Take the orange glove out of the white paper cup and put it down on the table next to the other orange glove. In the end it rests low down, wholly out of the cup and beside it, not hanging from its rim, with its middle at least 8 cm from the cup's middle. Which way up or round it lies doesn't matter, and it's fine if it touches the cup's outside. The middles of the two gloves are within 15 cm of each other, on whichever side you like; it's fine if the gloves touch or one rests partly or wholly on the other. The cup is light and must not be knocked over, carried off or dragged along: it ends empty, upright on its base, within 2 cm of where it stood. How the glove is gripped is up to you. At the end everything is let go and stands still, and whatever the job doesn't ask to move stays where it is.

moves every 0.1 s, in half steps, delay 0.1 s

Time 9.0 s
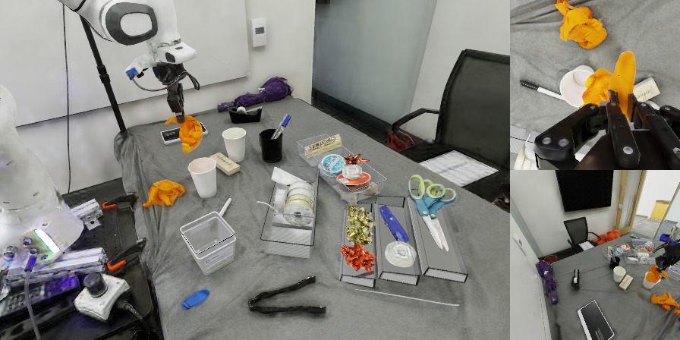C534 R436593455500600500483500598015e359470385

R490562538500446500490
R495570530500446500490
R501574521499446501490
R504576516497444500490
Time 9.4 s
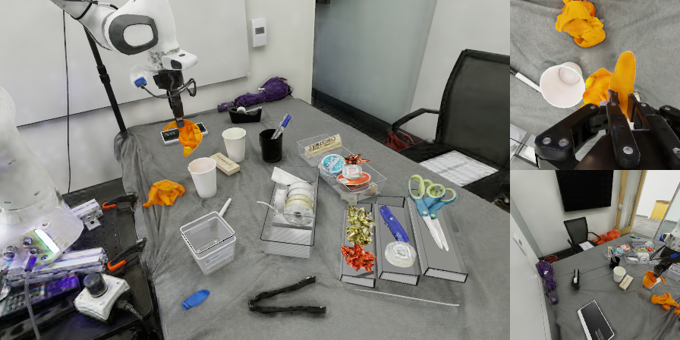C534 R434600458499600501457499590015e363470388

R507574513499444499490
R507574510497444497490
R507574507497444497490
R506574506499444499490
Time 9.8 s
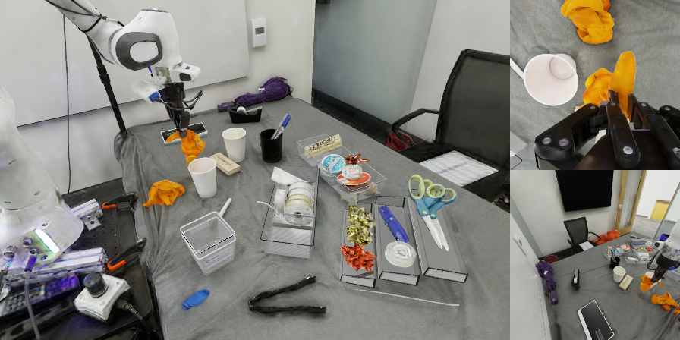C534 R434610459499600501434499575015e370471393

R506574506499442499490
R506576506499442499490
R490566504499442499490
R477558503499444499490
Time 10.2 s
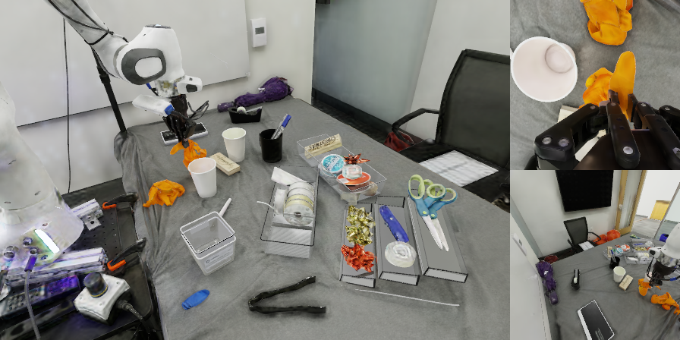C534 R434619459499600501416498554014e376473396

R458546499499454499490
R445536498500464497490
R432532496500476497490
R421532493500486497490
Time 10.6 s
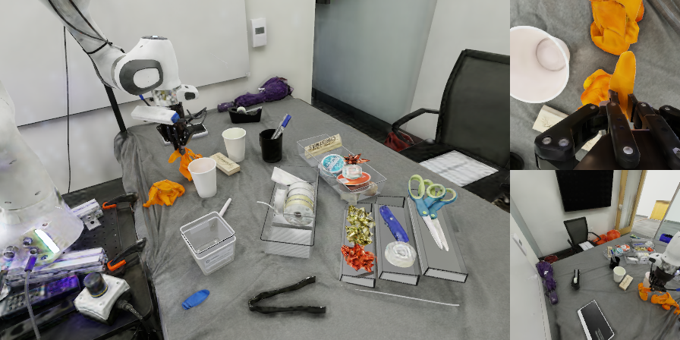C534 R428624458498600500407498538014e377473398

R436526495500492497490
R444526494
R452522496
R456520498
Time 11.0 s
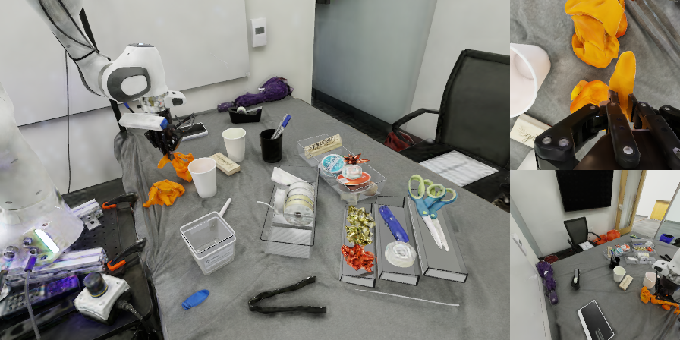C534 R419627456499600500406499534014e375473398

R462518498
R466518500
R472518500
R476518501
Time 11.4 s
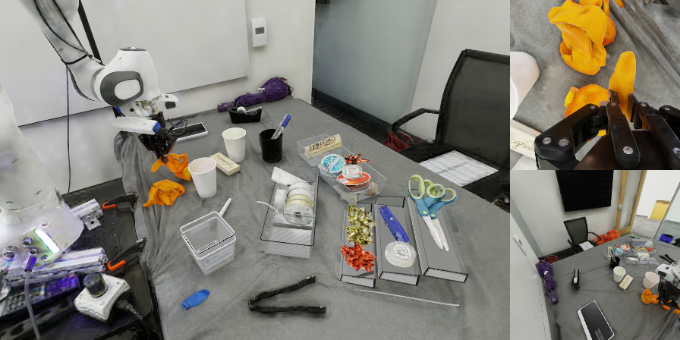C534 R414629455499600500406499534014e374473398

R477518503
R477518503
R477518503
R479518504
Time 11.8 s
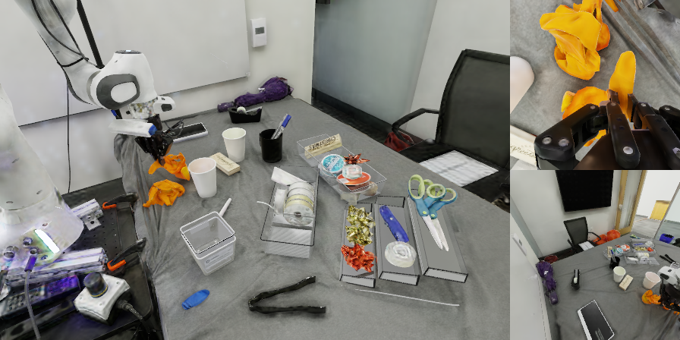C534 R412630454499600500406499534014e374473399

R483516508
R487512510
R490510513
R491510511
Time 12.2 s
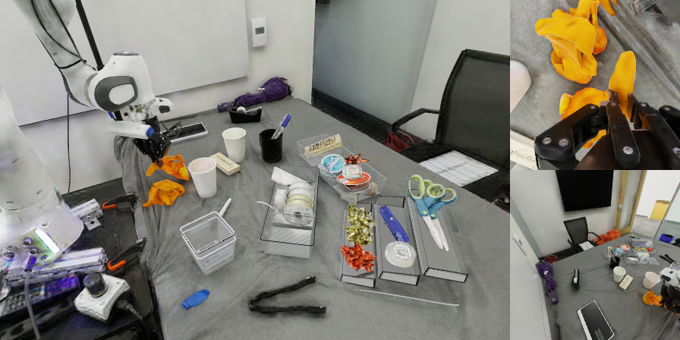C534 R411631453499600500406499534014e374473399

R491510511
R493510513
R496508510
R498504507
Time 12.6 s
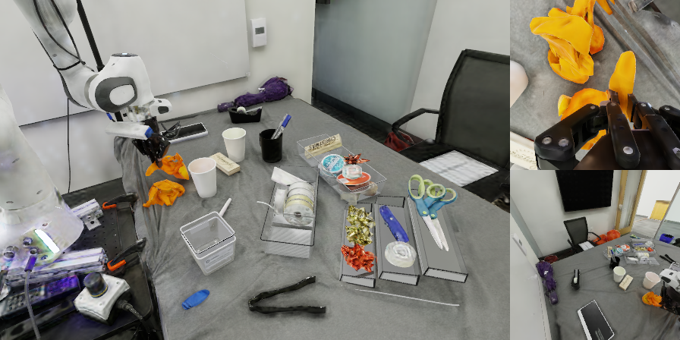C534 R409632454500600500406500534014e375473400

R503500506
R504498504
R504498504
R503498503
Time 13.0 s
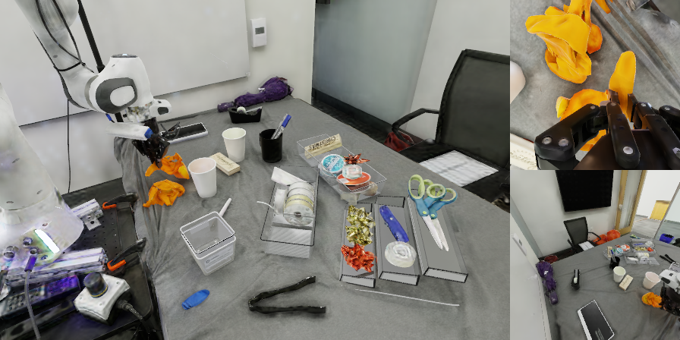C534 R409632455500600500406500534014e375473400

hold
hold
hold
R500500497499500501540
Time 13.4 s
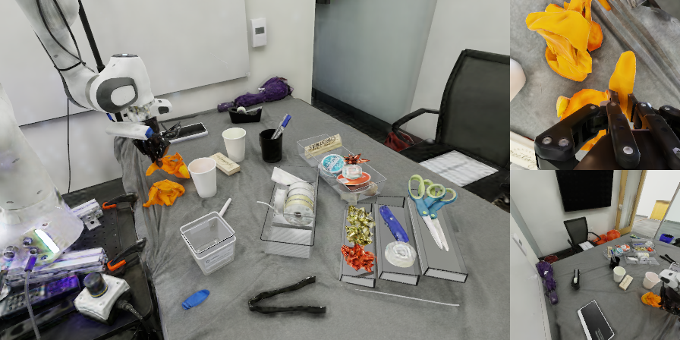C534 R409632455500600501406500534014e376473400

R500498497499500501540
R500496497499500501540
R500492497499500501531
R500470497499500501521
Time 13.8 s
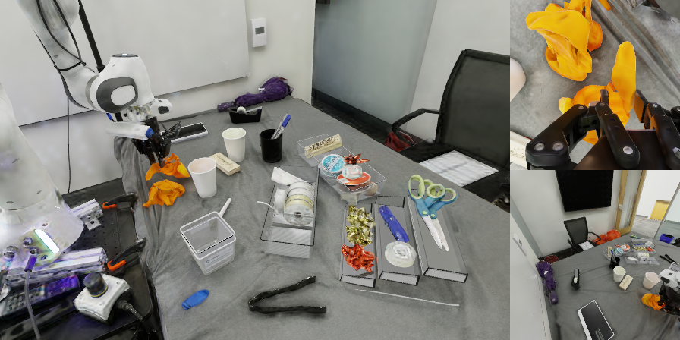C534 R410632455500600501406500534044e375473400

R499448496499500501511
R500408494
R500374494
R499354493
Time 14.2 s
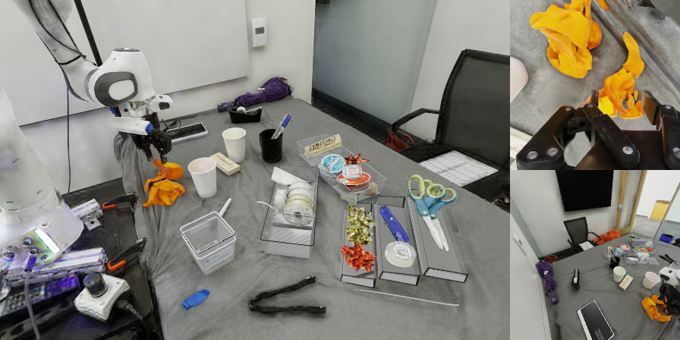C534 R410625456498600499407498536055e368472395

R494346491
R490384487
R489428486
R489466486
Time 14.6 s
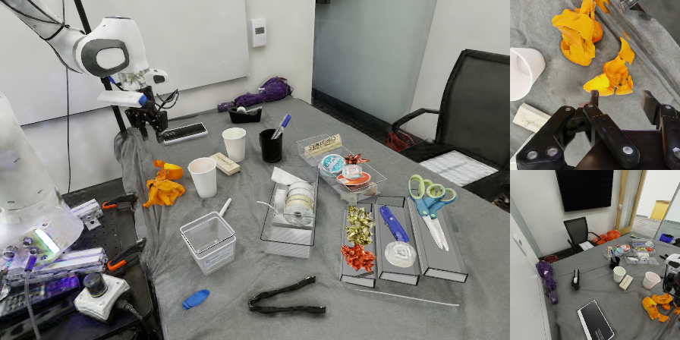C534 R411607457501600499406501535055e355470384

R487488484
R487498484
R487498487
R490496490
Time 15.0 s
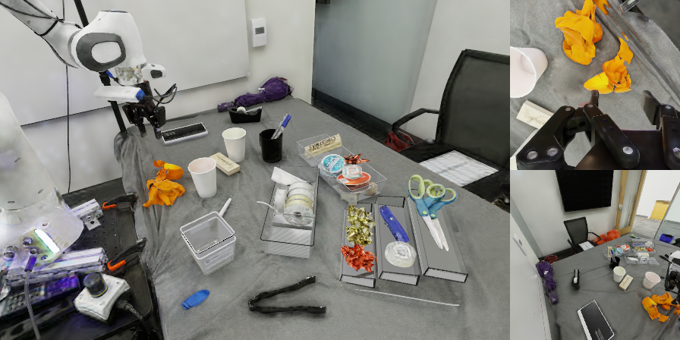C534 R410606456500600499406500535055e352470381

R493494493
R496494496
R499496499
hold
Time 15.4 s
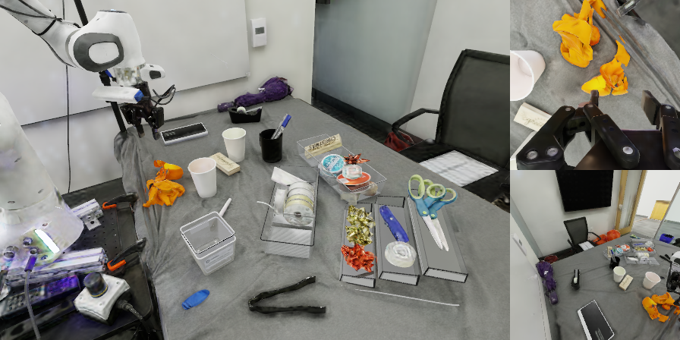C534 R409606455499600500406499534055e351471380

hold
hold
hold
hold
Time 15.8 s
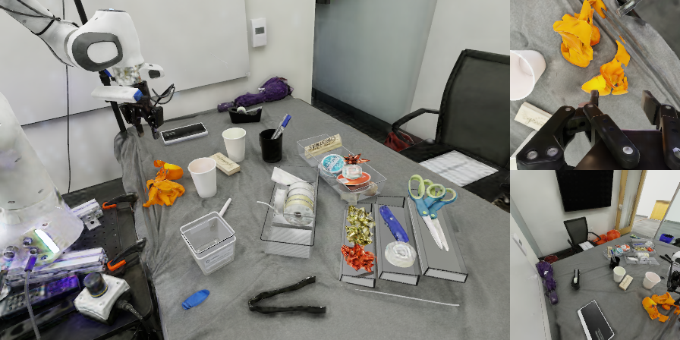C534 R409605455499600500406499534055e350471379

hold
hold
hold
hold
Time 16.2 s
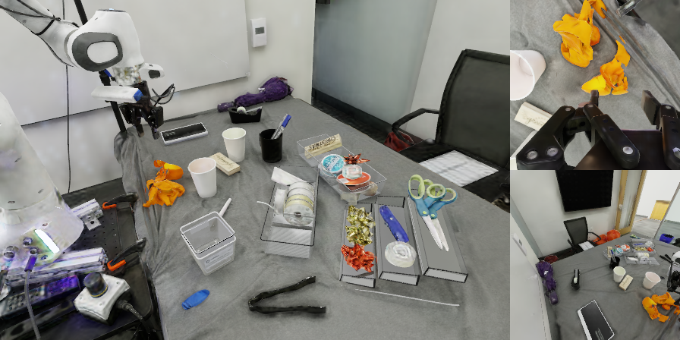C534 R409605455499600500406499534055e350471379

hold
hold
hold
hold
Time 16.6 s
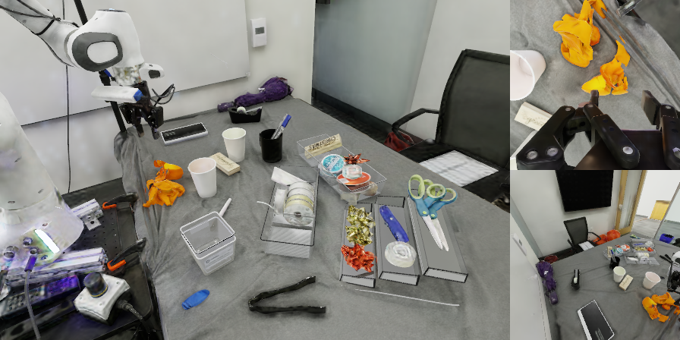C534 R409605455499600500406499534055e350471379

hold
hold
hold
hold
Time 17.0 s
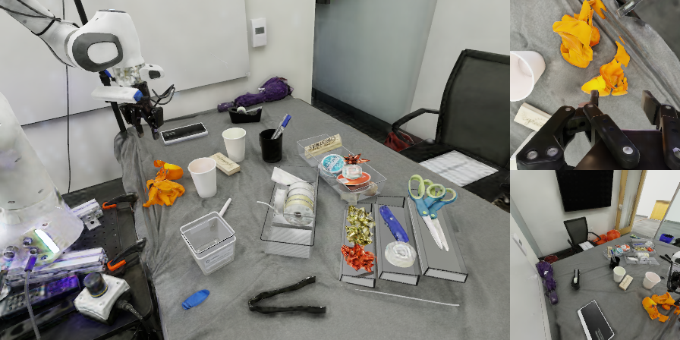C534 R409606455499600500406499534055e350471380

done
